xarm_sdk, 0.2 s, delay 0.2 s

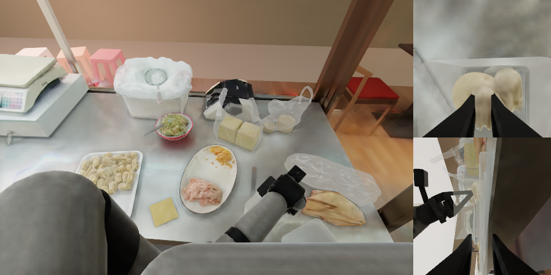R 225 -285 6, 91 41 0, -1 0 -100, 20. L 412 -165 44, 41 -19 -89, -72 -67 -19, 14. Base. Camera 65 61 681, 71 0 -71, 0 -100 0
right.set_servo_cartesian([224.6, -284.7, 6.3, -90.2, 0.2, -65.6])
right.set_gripper_position(193)
left.set_servo_cartesian([412.4, -165.5, 43.9, -168.1, -24.4, -52.3])
left.set_gripper_position(137)
base.move(0.0, 0.0, 0.0)

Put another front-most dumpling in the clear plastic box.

right.set_servo_cartesian([224.6, -284.5, 6.0, -90.2, 0.2, -65.6])
right.set_gripper_position(205)
left.set_servo_cartesian([409.1, -167.8, 33.6, -169.3, -24.5, -52.0])
left.set_gripper_position(126)
base.move(0.0, 0.1, 0.0)
